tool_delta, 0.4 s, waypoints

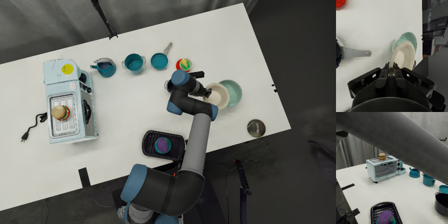R 209 999 252, 56 82 -7, 82 -57 -7, 10. Camera 1138, 0 99 16, 100 0 0

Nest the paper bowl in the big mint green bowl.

R536568552503508491499
